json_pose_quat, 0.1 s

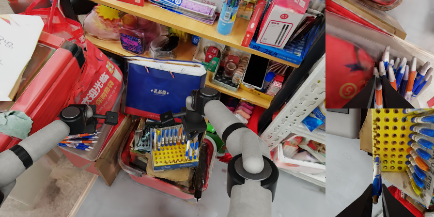R 481 -190 92, -34 4 -94, 93 16 -33, 11. L 523 168 51, 4 4 -100, -100 -3 -5, 9. Camera 101 -82 970, 49 -1 -87, 1 -100 2
{"right": {"position": [0.481, -0.190, 0.092], "rotation": [0.143, -0.642, -0.747, 0.096], "gripper": 0.011}, "left": {"position": [0.523, 0.168, 0.051], "rotation": [0.030, -0.718, 0.696, -0.002], "gripper": 0.009}}

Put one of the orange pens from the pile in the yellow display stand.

{"right": {"position": [0.479, -0.190, 0.083], "rotation": [0.141, -0.642, -0.748, 0.095], "gripper": 0.006}, "left": {"gripper": 0.008}}
